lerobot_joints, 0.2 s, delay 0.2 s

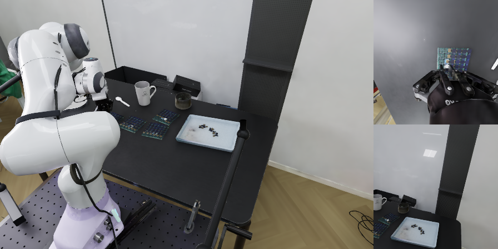R joints 47 55 -12 -93 19 147 119, 541 398 34, 0 1 -100, 100 -8 0, 23. Camera -285 -437 862, 71 31 -63, 39 -92 -1
{"j1.pos": 47.4, "j2.pos": 54.9, "j3.pos": -11.9, "j4.pos": -92.6, "j5.pos": 18.7, "j6.pos": 146.9, "j7.pos": 119.2, "grip.pos": 27}

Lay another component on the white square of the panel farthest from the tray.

{"j1.pos": 47.8, "j2.pos": 57.0, "j3.pos": -12.6, "j4.pos": -89.5, "j5.pos": 19.0, "j6.pos": 145.2, "j7.pos": 120.7, "grip.pos": 0}
